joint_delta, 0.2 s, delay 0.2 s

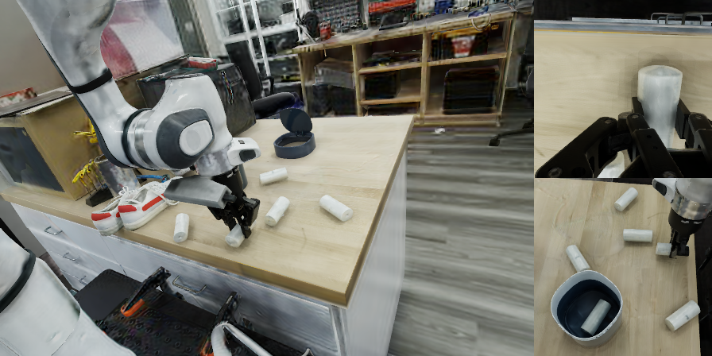R joints -22 7 15 -162 -8 169 0, 366 -27 26, 1 0 -100, 0 100 0, 31. Camera -21 -418 433, 71 52 -48, 48 -85 -22

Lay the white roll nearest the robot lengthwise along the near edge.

R512523488519477503521528
